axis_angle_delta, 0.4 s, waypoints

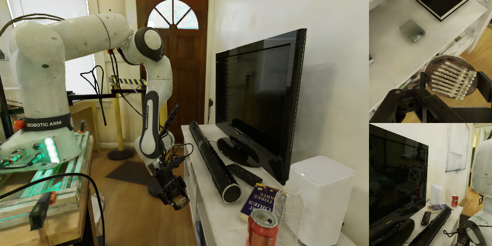R 419 -58 -113, 39 -53 -76, -85 -52 -8, 68. Camera 167 -666 433, 39 88 -27, 92 -40 0

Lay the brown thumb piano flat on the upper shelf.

position: 1.3 -0.2 -8.6; rotation: -0.19 0.10 0.98 16.9; gripper: 2.8
